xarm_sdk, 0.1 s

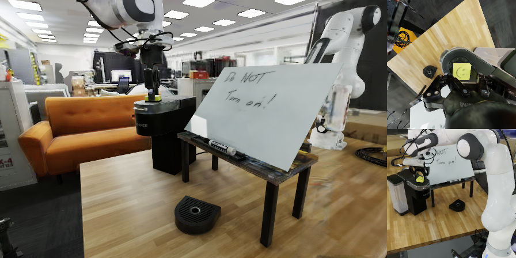R 648 77 325, -2 0 -100, 79 61 -1, 62. Camera 195 -475 405, 75 60 -28, 63 -78 0
arm.set_servo_cartesian([647.7, 77.0, 325.1, -179.2, -0.4, 127.4])
arm.set_gripper_position(595)

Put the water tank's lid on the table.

arm.set_servo_cartesian([652.2, 81.0, 323.9, -179.9, 0.0, 126.9])
arm.set_gripper_position(683)
